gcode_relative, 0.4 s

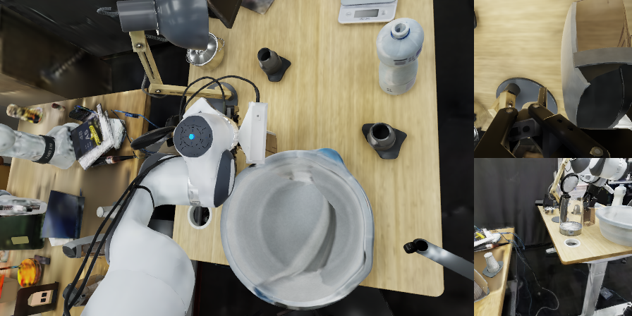R 660 -187 127, 35 7 -94, -78 57 -25, 78. Camera 295 -407 869, 36 30 -88, -39 -82 -43

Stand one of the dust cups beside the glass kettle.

G91 G1 X-13.5 Y-1.2 Z34.3 A-0.1 B-0.1 C0.0 S78.6
